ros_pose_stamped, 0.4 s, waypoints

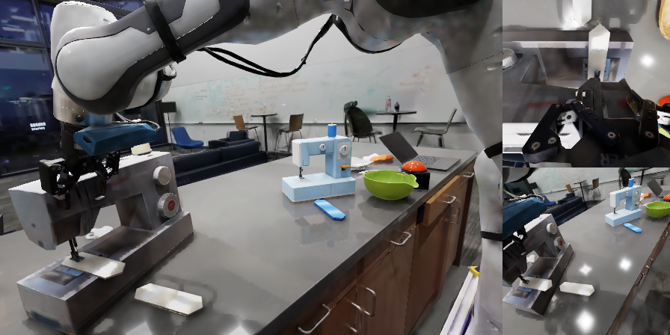R 616 445 249, 31 15 -94, -44 90 0, 72. Camera 31 491 414, 74 -63 -25, -66 -75 -7
pose: {position: {x: 0.6159, y: 0.4447, z: 0.2491}, orientation: {x: -0.224, y: 0.959, z: 0.038, w: 0.170}}
gripper: {position: 0.0717}

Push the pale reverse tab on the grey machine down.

pose: {position: {x: 0.6152, y: 0.4439, z: 0.2456}, orientation: {x: -0.224, y: 0.959, z: 0.039, w: 0.170}}
gripper: {position: 0.0718}
